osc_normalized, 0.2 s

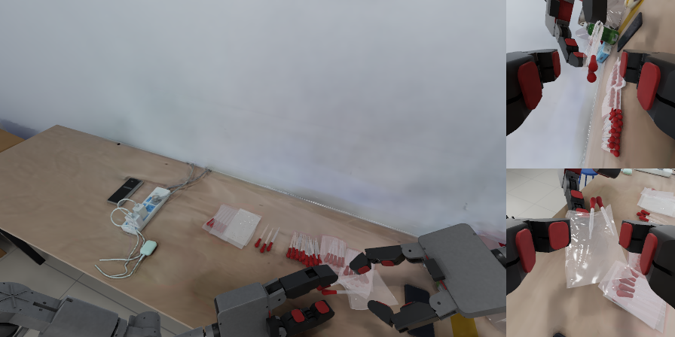R 392 -283 150, -1 83 -56, 100 3 2, 52. L 395 -188 148, 33 -94 -7, -29 -3 -96, 106. Base. Camera 133 0 804, 75 0 -66, 0 -100 -1

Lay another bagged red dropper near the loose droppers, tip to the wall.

[0.000, 0.000, 0.000, 0.000, 0.000, 0.000, 0.22, -0.019, -0.059, 0.030, 0.004, 0.001, -0.002, -0.98, 0.000, 0.000, 0.000]
